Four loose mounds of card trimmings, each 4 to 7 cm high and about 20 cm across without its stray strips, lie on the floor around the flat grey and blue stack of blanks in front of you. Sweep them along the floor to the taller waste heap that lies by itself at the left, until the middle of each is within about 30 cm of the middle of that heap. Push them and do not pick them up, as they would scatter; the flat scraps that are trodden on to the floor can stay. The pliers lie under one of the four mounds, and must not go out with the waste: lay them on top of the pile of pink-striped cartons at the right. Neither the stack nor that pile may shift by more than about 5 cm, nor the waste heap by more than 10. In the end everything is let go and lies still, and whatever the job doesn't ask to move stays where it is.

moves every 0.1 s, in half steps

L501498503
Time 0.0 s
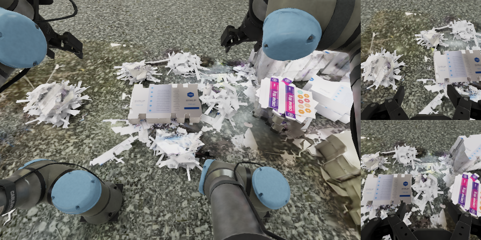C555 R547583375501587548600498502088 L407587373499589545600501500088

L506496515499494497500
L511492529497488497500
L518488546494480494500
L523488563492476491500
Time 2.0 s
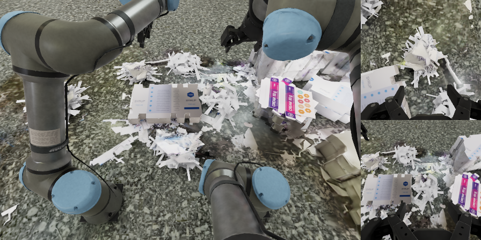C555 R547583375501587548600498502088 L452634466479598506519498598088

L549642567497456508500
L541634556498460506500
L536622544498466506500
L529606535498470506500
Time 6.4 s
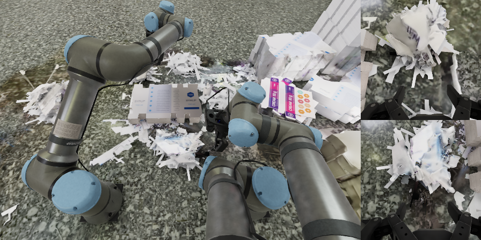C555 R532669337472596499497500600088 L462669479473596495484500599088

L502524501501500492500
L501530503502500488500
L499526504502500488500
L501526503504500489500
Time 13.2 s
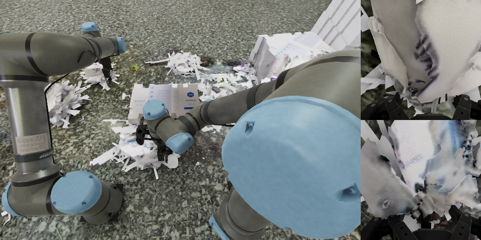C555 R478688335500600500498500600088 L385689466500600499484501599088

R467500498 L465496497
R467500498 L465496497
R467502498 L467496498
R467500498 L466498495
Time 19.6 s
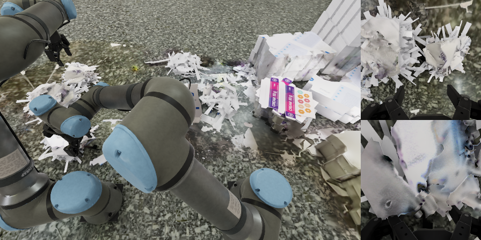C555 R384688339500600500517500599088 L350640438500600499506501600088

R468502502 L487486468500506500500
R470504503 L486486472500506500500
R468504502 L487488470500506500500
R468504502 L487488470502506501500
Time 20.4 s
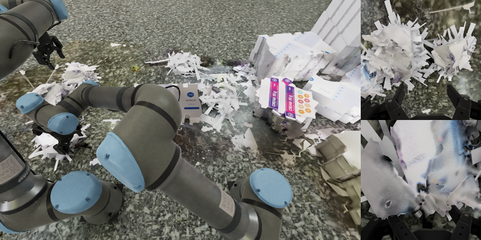C555 R373688341500600500517500599088 L346637427500600500515500599088

R468504502 L487486470500506500500
R468504502 L487486470500506500500
R484492499 L487488470
R499480496 L487488470500506500500
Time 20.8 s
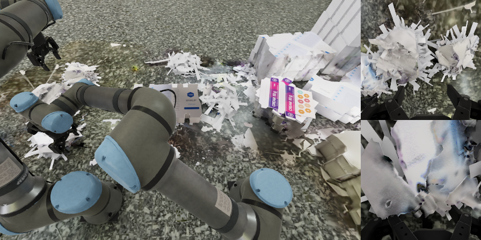C555 R368688342500600500517500599088 L344635422500600500518500598088

R508472494 L487488470500506500500
R508466496 L487486470500508500500
R508466496 L487486468500506500500
R509466497 L485486468500506500500
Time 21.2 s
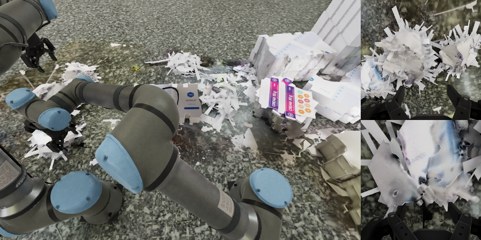C555 R370682341500600500517500599088 L342633417500600500523500597088

R509466497 L485488468500506500500
R509466499 L487488470500506500500
R505466497 L487488470500506500500
R503466499 L487486470500506500500
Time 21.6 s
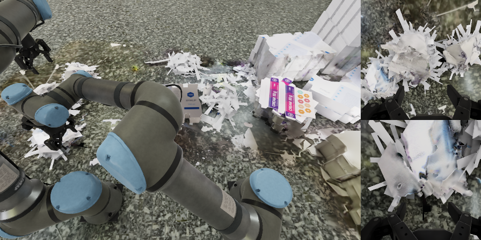C555 R371677341500600500517500599088 L340631412501600500526500596088

R500464500 L487488468499506502500
R500462500 L487488468499506502500
R500462500 L487488468500506500500
R498462499 L487486470500506500500
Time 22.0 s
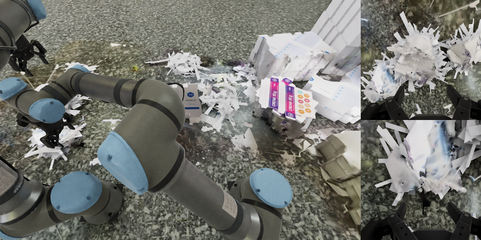C555 R372671341500600500517500599088 L338629407500600499530501595088

R498462499 L487488470502506501500
R500462500 L487488470502506501500
R501474498 L485488470500506500500
R500488500 L487486470500506500500
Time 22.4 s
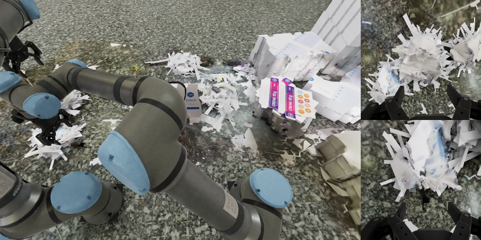C555 R372666341500600500517500599088 L335628401500600500534500594088

R498496499 L487488468500508500500
L487486468502508501500
L487488470500506500500
L487488468500506500500
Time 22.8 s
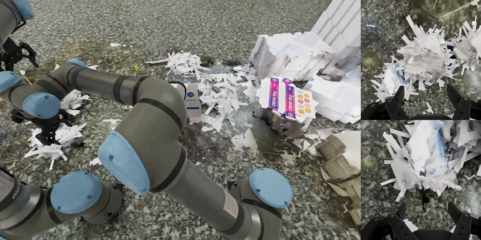C555 R372665341500600500517500599088 L333626396500600500538500592088

L487488468
L489488471500506500500
L492492480
L493492483500504500500
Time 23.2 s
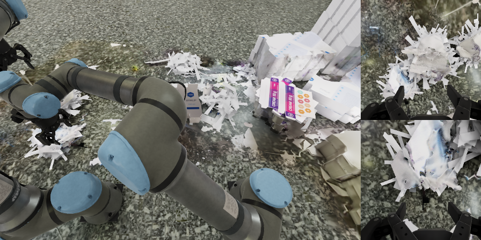C555 R372665341500600500517500599088 L332624392500600500541500591088

L492492480500504500500
L490490478
L490492478500504500500
L492492480
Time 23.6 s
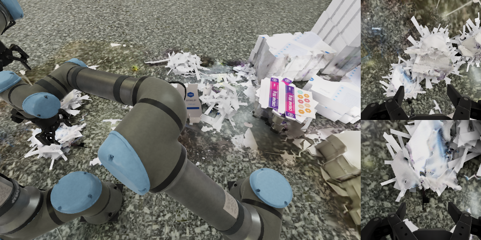C555 R372665341500600500517500599088 L330623389500600500543500590088

L493492483499504502500
L494492485
L494494485500504500500
L494494485
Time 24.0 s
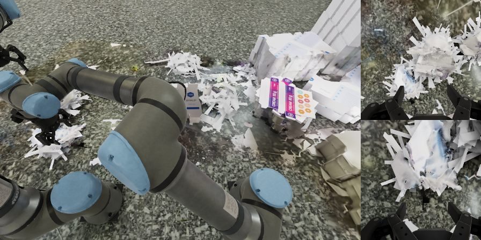C555 R371665341500600500517500599088 L329622386500600500545500589088

L496494488
L497494489500502500500
L497496491
L495496490
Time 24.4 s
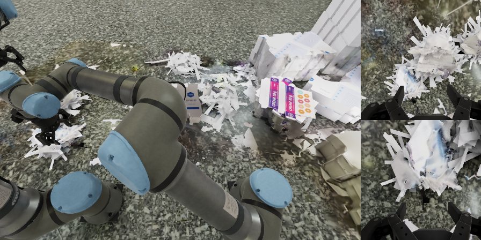C555 R371665341500600500517500599088 L329622385500600500546500589088

L496496492
L497496491500502500500
L496496492
L496496492
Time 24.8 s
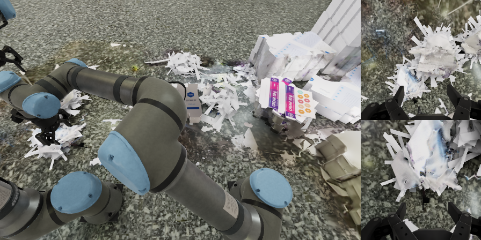C555 R371665341500600500517500599088 L328622383501600500547500588088

L498496493
L498496493
L496496492499502502500
L496496492
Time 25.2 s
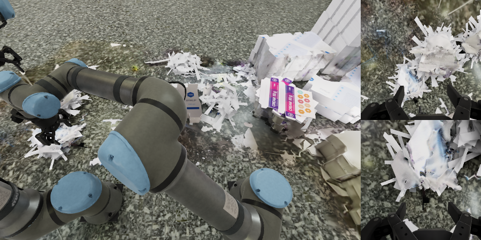C555 R371665341500600500517500599088 L328621383500600500547500588088

L496496492
L498496493
L498496493
L498496493500502500500
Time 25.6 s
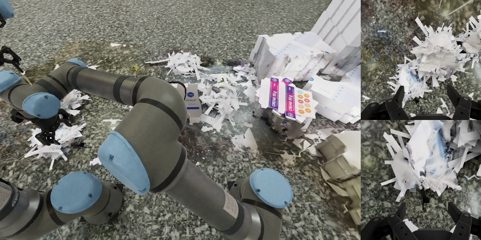C555 R371665341500600500517500599088 L328621382500600499548501588088

L497496495
L497498495
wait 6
R503500509
R509500537500498500500
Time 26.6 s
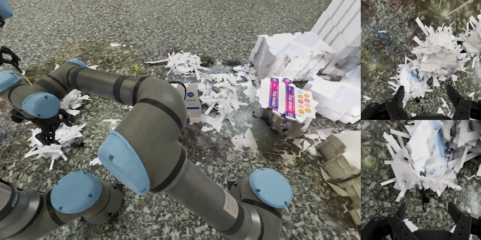C555 R372665342500600500517500599088 L327621381500600499548501588088

R520500580
R532500626500494500500
R548506666500492500500
R567504697500490500500
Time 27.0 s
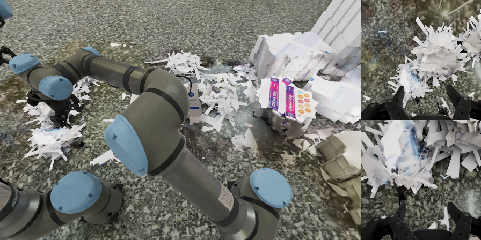C555 R378664366499600500513500599088 L327621381500600499548501588088

R590504724500490500500
R615504743498490499500
R643506756498488499500
R670506763498486499500
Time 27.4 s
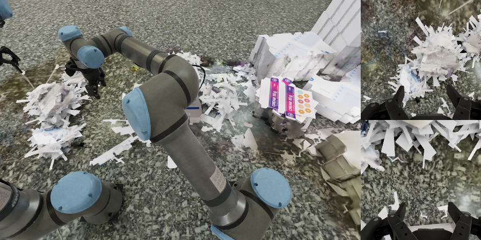C555 R400663410499600499506501600088 L327621381500600499548501588088

R617506667500492500500
R633506664500492500500
R671506683500490500500
R651504662500490500500
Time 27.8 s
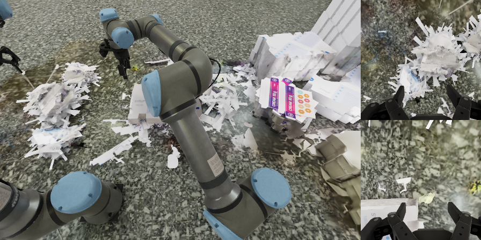C555 R428663444498600500499500600088 L327621381500600499548501588088

R664508647500490500500
R697508656500490500500
R678506637500492500500
R680508619498492499500
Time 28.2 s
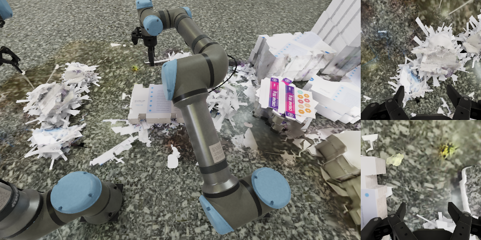C555 R458663469498600500494500600088 L327621381500600499548501588088

R708508617498490499500
R685506603500492500500
R681508583500492500500
R697508578500490500500
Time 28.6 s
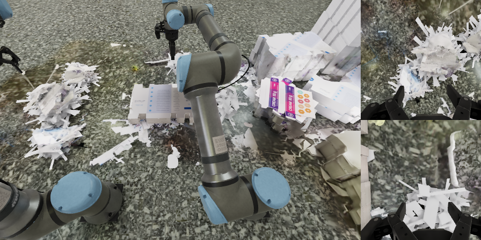C555 R492663487498600500488500599088 L327621381500600499548501588088

R761504595500490500500
R736510570497490501500
R705508549497492501500
R670508533498492499500
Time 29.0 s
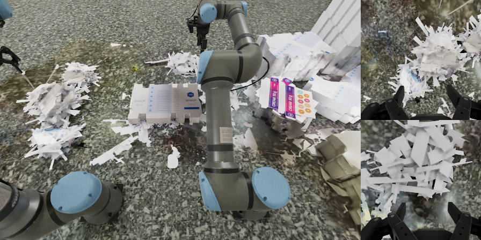C555 R534663500497600499482500598088 L327621381500600499548501588088

R624508520
R577508511
R534508505
R511508499
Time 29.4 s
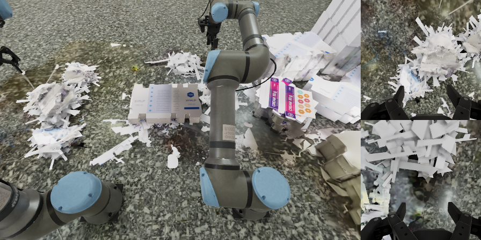C555 R546663502498600499480500598088 L327621381500600499548501588088

R504506501
R503508499
hold
R503508499
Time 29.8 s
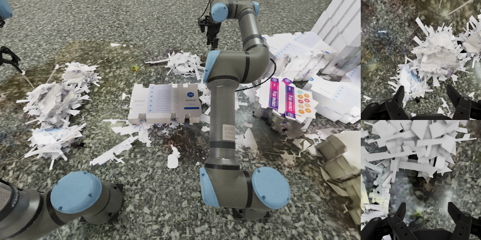C555 R546664502498600499480500598088 L327621381500600499548501588088

R503506499
R502504501
hold
hold
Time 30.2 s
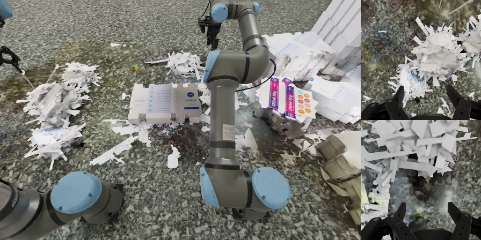C555 R547664502498600499480501598088 L327621381500600499548501588088

hold
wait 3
R500512500
R498524499
R498532499
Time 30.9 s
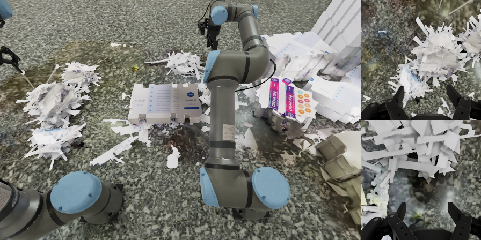C555 R547668502498600498480501598088 L327621381500600499548501588088

R497524501
R497524503
R497524503
R497516501
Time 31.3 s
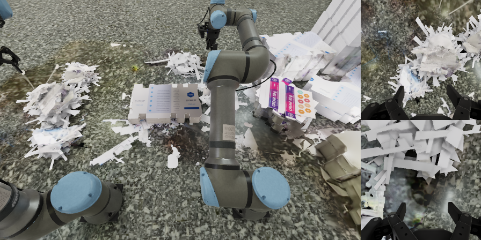C555 R547673502498600499480501598088 L327621381500600499548501588088

R496522499
R496524501501498498500
R495530503
R496532501
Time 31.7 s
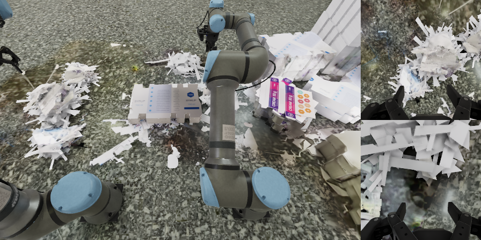C555 R547677502499600499480501598088 L327621381500600499548501588088

R496536501
R494534500
R496520501
R490520499
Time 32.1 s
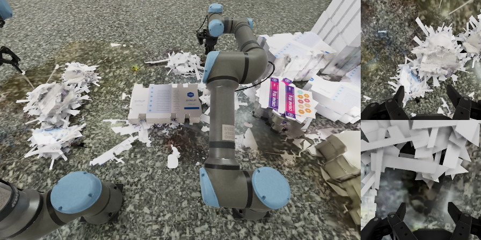C555 R546682502499600499480501598088 L327621381500600499548501588088

R486522497501500498500
R482530498
R480530496
R481526500
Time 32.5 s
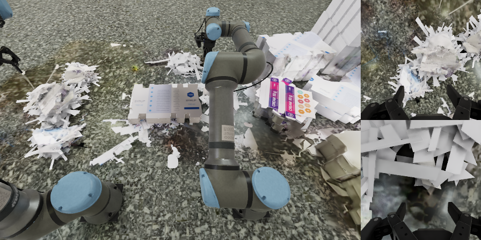C555 R544687502500600500480500598088 L327621381500600499548501588088

R486522497
R480512497
R472502495
R464498494
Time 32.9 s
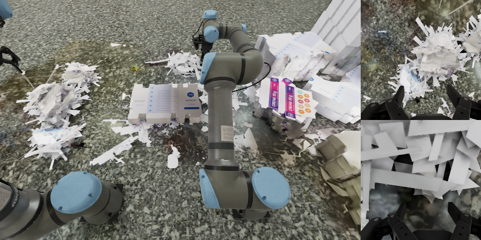C555 R540689501500600499480501598088 L327621381500600499548501588088

R465498492
R464494494
R465492497
R465492497
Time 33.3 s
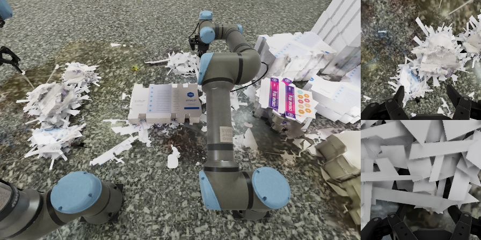C555 R534690500500600499480501598088 L327621381500600499548501588088

R466494495
R463494496
R465492497503496499500
R465492499
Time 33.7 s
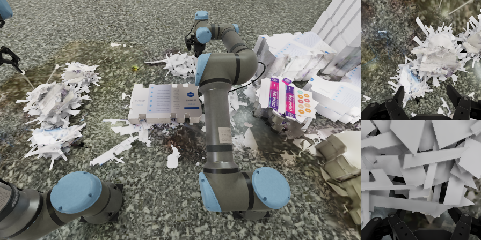C555 R528690499500600499479501598088 L327621381500600499548501588088

R465496499500494500500
R464494501500494500500
R463498498500494500500
R463502496500494500500
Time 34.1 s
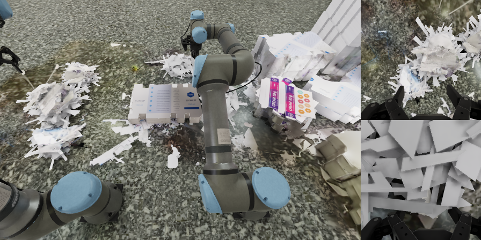C555 R522689499500600500475501597088 L327621381500600499548501588088

R465500499
R466500499500494500500
R465500499500492500500
R465500499501490498500
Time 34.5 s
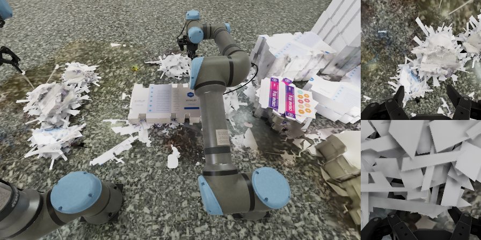C555 R516689499500600500471500596088 L327621381500600499548501588088

R465500499501490498500
R465500499501490498500
R465502499500490500500
R465502499500490500500
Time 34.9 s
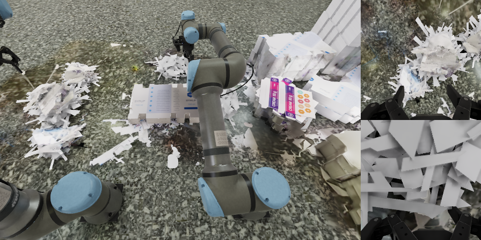C555 R510689498501600500465500594088 L327621381500600499548501588088

R467502498500492500500
R466500495501494498500
R467500491
R465500491500496500500
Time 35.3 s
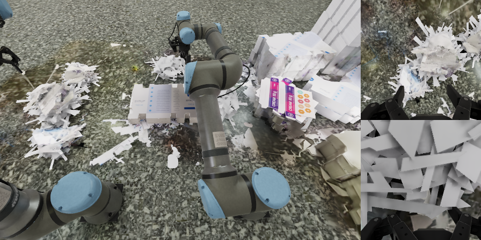C555 R505689498502600500462500593088 L327621381500600499548501588088

R467500491
R465500491500496500500
R466500489
R466500489501496498500
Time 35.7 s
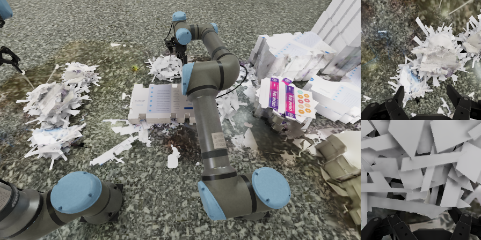C555 R499689496502600500460501592088 L327621381500600499548501588088

R471500492
R471498492
R470498490499498502500
R467500485
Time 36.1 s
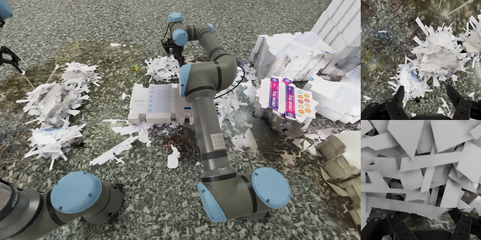C555 R494689494502600500459501591088 L327621381500600499548501588088

R466496487
R467496485499500502500
R466494487
R466492487
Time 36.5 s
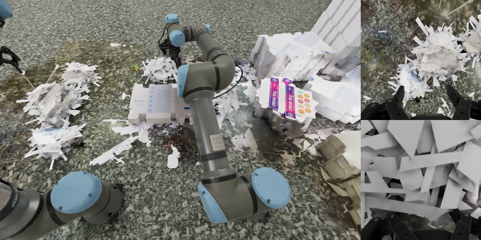C555 R489690491501600499459501591088 L327621381500600499548501588088

R466492489501500503500
R468492489
R466494487
R466492487
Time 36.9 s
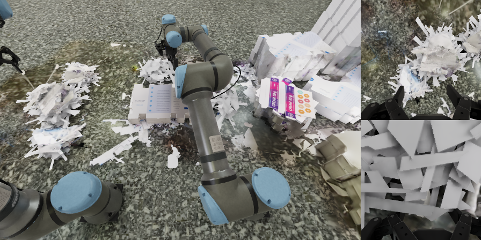C555 R483690489500600499459501591088 L327621381500600499548501588088

R466492487
R466492489
R466492487
R466492487
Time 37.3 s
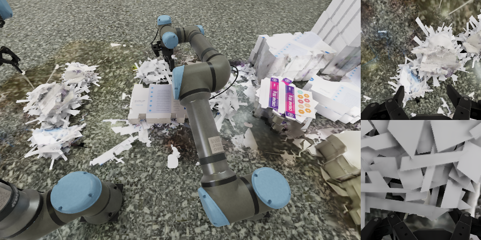C555 R478690487500600499459501591088 L327621381500600499548501588088

R468494487
R481482494
R494470500
R503462503
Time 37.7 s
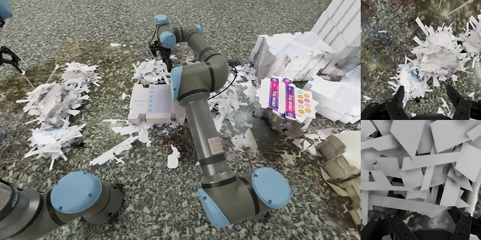C555 R475688485501600499459501591088 L327621381500600499548501588088

R506458506
R507460504
R507460504
R506460506
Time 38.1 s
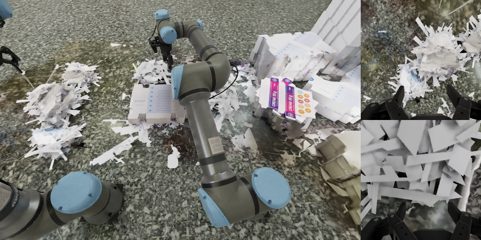C555 R477682486501600499459501591088 L327621381500600499548501588088

R506466506
R503466503
R502468501
R499460502
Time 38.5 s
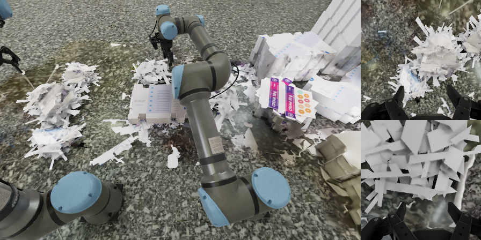C555 R477676486500600500459501591088 L327621381500600499548501588088

R499458504
R500466500
R500468500
R502468501
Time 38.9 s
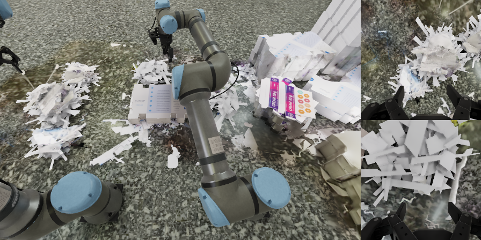C555 R478669487500600500459500591088 L327621381500600499548501588088

R499472502
R500486500
hold
hold
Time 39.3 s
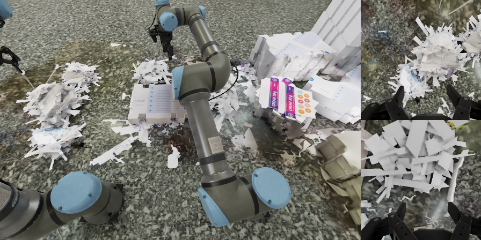C555 R478667487500600500459500591088 L327621381500600499548501588088

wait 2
R503500499
R511498499498494499500
R523496499498488499500
R537490502498482499500
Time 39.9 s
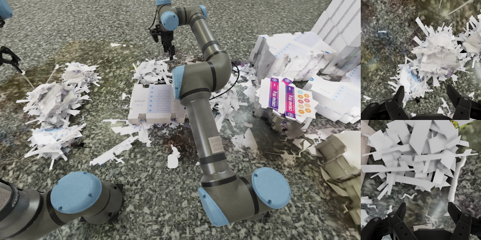C555 R480667486501600499454502589088 L327621381500600499548501588088

R550498496496476499500
R560488497494470498500
R568488491492466499500
R578488488492462499500
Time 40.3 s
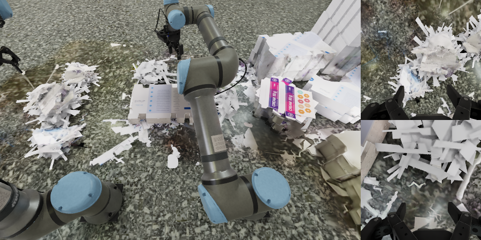C555 R491667485502600494438506578088 L327621381500600499548501588088

R584488482491460501500
R587488478491456501500
R591490473491454501500
R594492466491452503500
